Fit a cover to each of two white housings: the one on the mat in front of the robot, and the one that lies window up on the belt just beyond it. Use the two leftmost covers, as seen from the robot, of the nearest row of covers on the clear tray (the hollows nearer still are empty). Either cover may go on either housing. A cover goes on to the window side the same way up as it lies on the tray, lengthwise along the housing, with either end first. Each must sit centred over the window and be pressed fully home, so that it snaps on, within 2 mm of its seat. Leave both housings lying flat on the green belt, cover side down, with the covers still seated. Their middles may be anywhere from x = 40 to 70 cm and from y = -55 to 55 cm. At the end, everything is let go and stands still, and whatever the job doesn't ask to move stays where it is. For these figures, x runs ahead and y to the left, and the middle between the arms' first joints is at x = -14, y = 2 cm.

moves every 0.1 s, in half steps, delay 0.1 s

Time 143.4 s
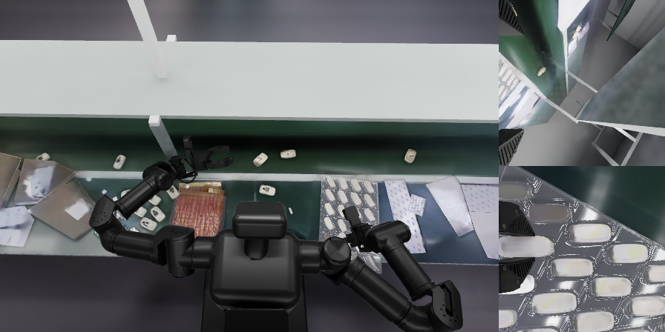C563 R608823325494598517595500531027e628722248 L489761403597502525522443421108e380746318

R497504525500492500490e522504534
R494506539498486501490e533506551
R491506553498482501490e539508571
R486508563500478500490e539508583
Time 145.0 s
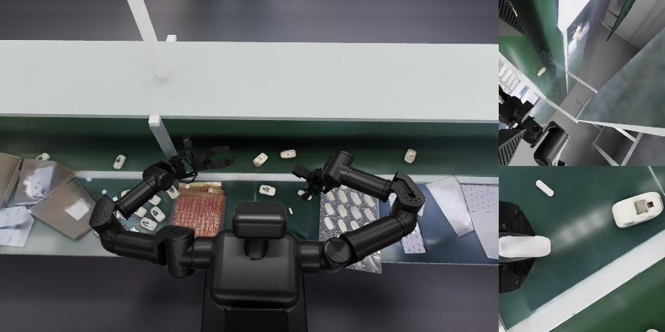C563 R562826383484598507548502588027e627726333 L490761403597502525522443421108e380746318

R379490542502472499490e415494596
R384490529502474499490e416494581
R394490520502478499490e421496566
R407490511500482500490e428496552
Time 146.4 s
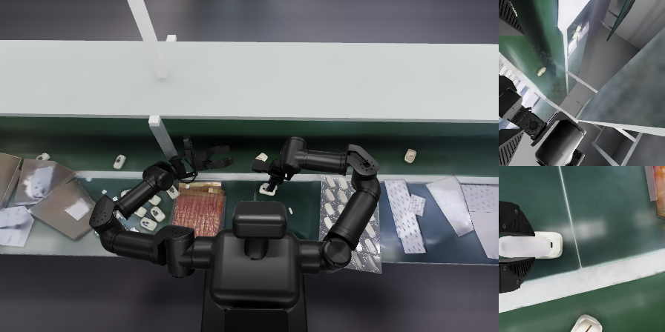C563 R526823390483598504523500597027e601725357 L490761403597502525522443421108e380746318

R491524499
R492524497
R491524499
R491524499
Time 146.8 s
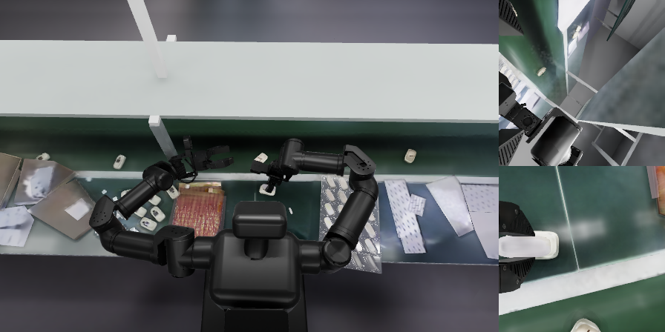C563 R525827390483598505523500597027e600727358 L490761403597502525522443421108e380746318

R495520498
R499514498
R500510500
R499510498
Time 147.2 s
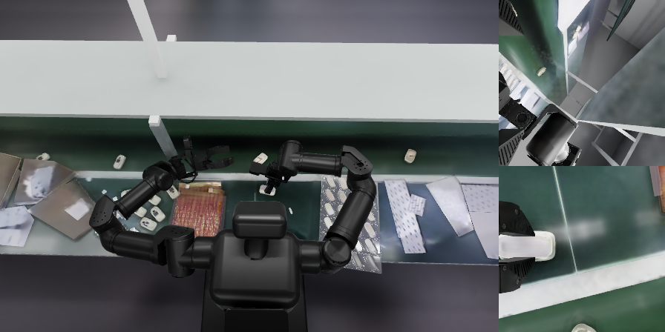C563 R524830390483598505523500597027e599729358 L490761403597502525522443421108e380746318

R499512498
R501512497
R499510498
R500504500
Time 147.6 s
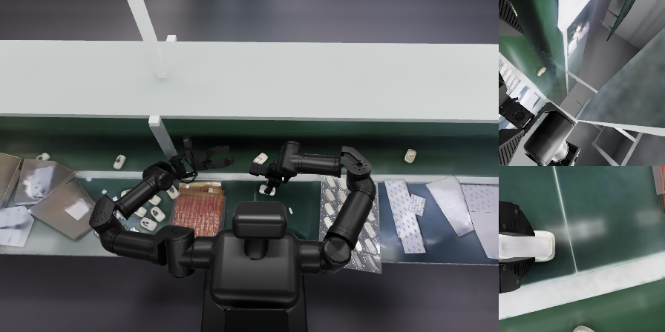C563 R524832390483598504523500597027e598729358 L490761403597502525522443421108e380746318

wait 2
R499492498
R499480498
R500470500
R500464504
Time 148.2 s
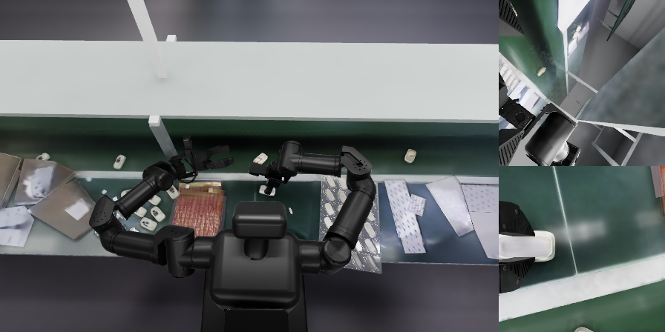C563 R524829390483598504523500597027e598728358 L490761403597502525522443421108e380746318

R501466504
R501468502
R501480502
R501490504
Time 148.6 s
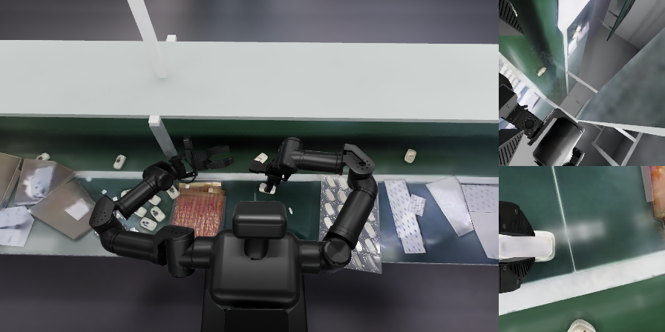C563 R523824390483598504523500597027e599726358 L490761403597502525522443421108e380746318

R503498501
hold
hold
hold
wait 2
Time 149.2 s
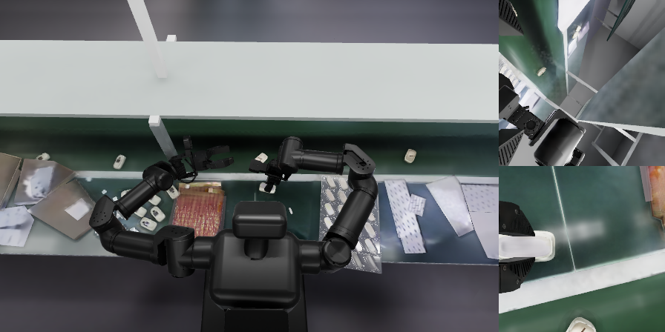C563 R524824390483598504523500597027e600726358 L490761403597502525522443421108e380746318

hold
R495500493497502503490e502502499
R476502473488506513490e510508494
R452500448476510527490e521516487
R433494428466514539490e531524481
R418476423460518550490e541530473
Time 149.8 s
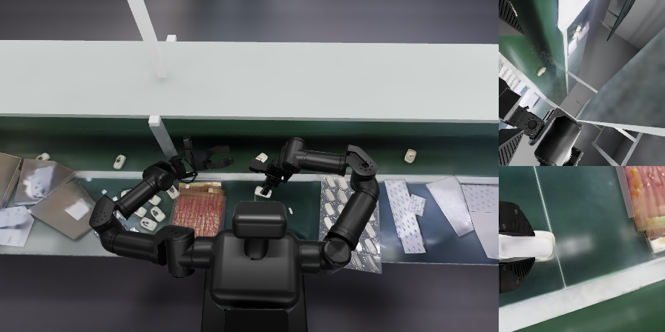C563 R514822381465593491528519594027e603728356 L490761403597502525522443421108e380746318

R410454430456524558490e547534466
R410428452457530564490e551534460
R421404480458534568490e553532453
R442388512463538569490e551530450
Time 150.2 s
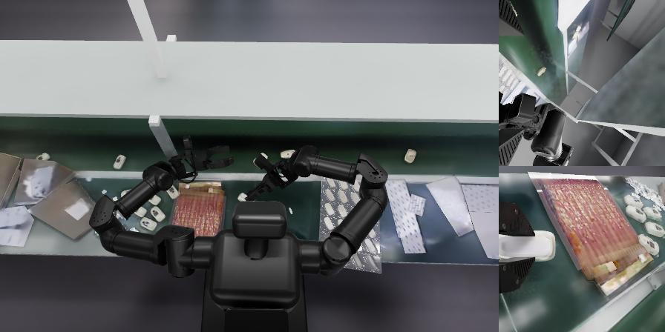C563 R495807370425562477526559576027e613734348 L490761403597502525522443421108e380746318

R468382545468542566490e548528449
R498388570475544562490e546524447
R523400585481542555490e540518450
R543418586484540547490e534514454
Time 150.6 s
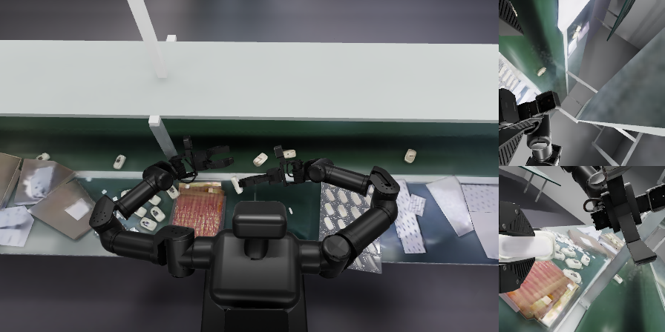C563 R492782383402518496513581557027e622738338 L490761403597502525522443421108e380746318

R551436579489536537490e528508461
R548458561492528524490e521506470
R531476535497516514490e510504483
R511492513500506506490e504502494
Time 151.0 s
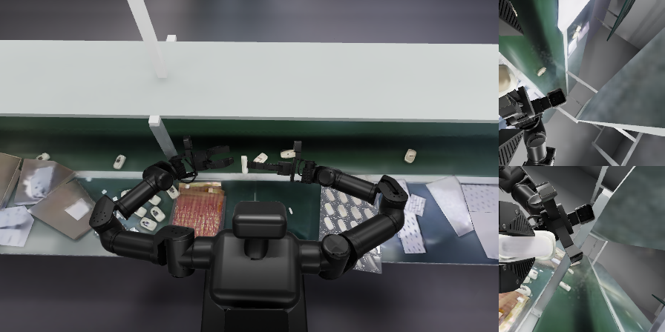C563 R501772396401499516507586550026e626740332 L490761403597502525522443421108e380746318

hold
hold
hold
hold
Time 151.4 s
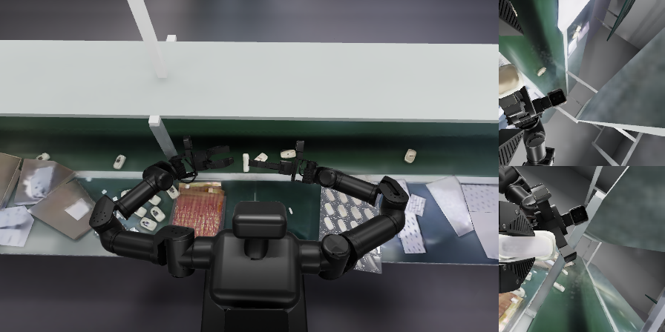C563 R501772397401498516506586551026e627740332 L490761403597502525522443421108e381749318

L519510488487502484500e508522503
L551536467459500450500e524566501
L564572455435492427500e539602491
L545586461439490443500e534588482
L519550477468496474500e516540487
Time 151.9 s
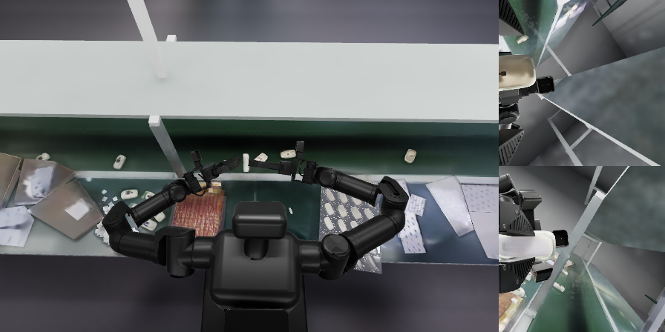C563 R501772397401498516506586551026e627740332 L500771397591474534496415447108e385759318

L500510496493498494500
L496498501
hold
hold
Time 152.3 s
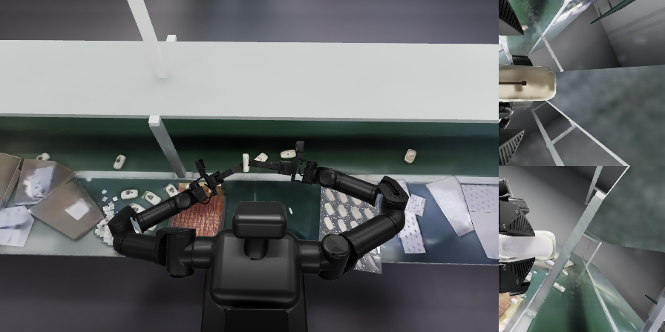C563 R501772397401498516506586551026e627740332 L500772396589473535494414449108e386763317

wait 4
L496498501500500500462
L494498502502500499462
L492498501502500499466
L490498502503500501481
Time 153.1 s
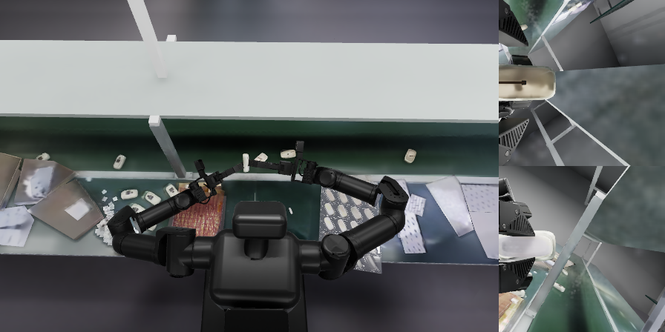C563 R501772397401498516506586551026e627740332 L499771396589472535493414449074e386762316

L491498504
L494498502500500500460
L499498503500500500460
L499498503500500500460
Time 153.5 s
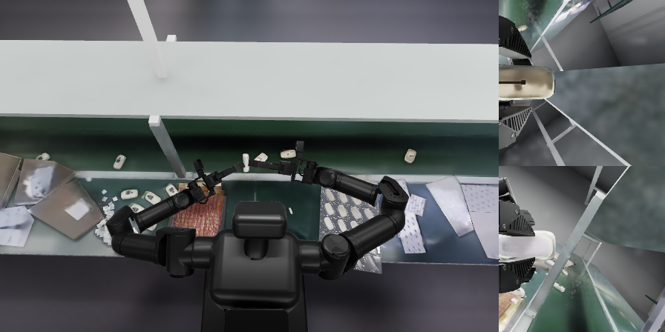C563 R501772397401498516506586551026e627740332 L498771397589472535494415448044e385762316

L501498502500500500460
L500498500500500500460
L500498500500500500460
L499500503500500500460
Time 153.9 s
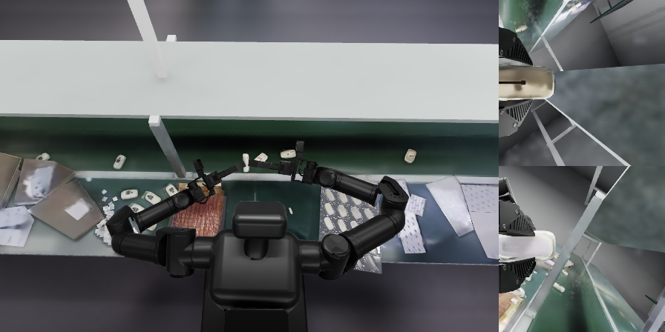C563 R501772397401498516506586551026e627740332 L498771397590472535494415448044e385761316

L501500502
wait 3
R500500500500500500540
R500500500500500500540
R500500500500500500540
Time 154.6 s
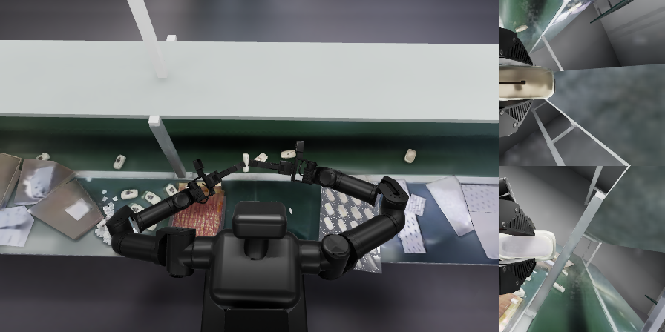C563 R501772397401498516506586551048e627740332 L498771397590472535494415448044e385761316

R500500500500500500537
R500500500500500500524
R500500500500500500514
R500500500500500500506
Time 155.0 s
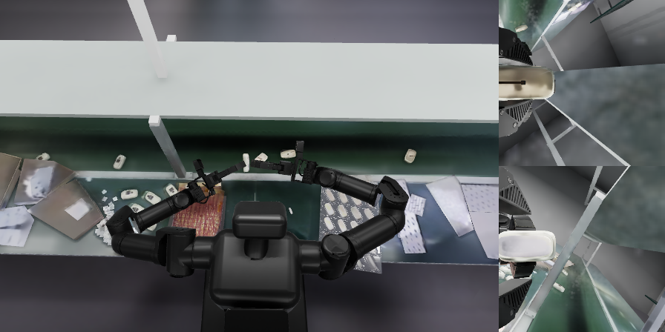C563 R501772397401498516506586551084e627740332 L498771397590472535494415448044e385762316

hold
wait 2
R520500503e507494491
R576500507502498499500e524482469
R641500513e543466440
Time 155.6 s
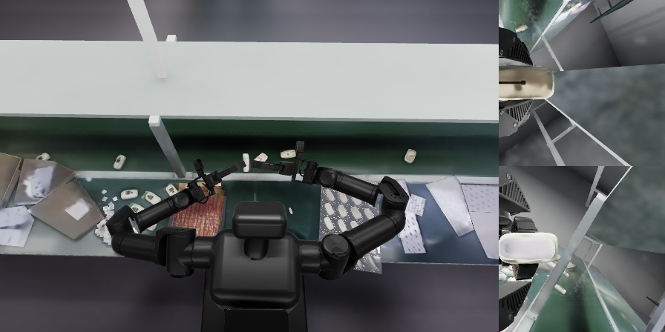C563 R506771395401497513504586551085e629738328 L498771397590472535494415448044e385762316

R681494517501506497500e549460423
R672488505499506498500e543464423
R621488502497506499500e525476445
R555492504e511488474
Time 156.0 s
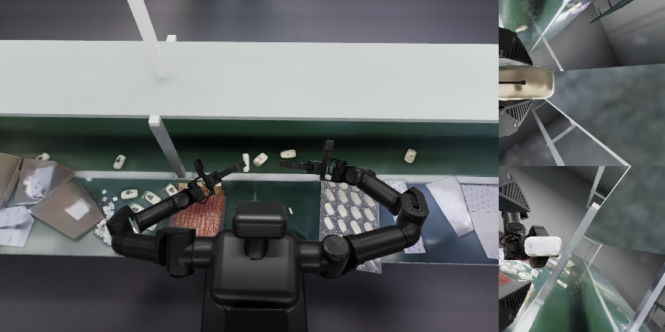C563 R537770396401498516506586550085e635733318 L498771397590472535494415448044e385762316

R514496503
hold
hold
hold
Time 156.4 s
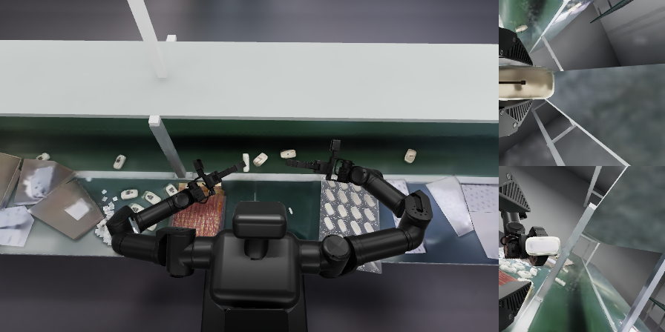C563 R538769396401498516506586550085e636732315 L498771397590472535494415448044e386762317

hold
L504504500501500504490e501500502
L522520500500506511490e505502513
L543542500500512522490e513504527
L559566502501518534490e521506541
L562586505503522546490e526502554
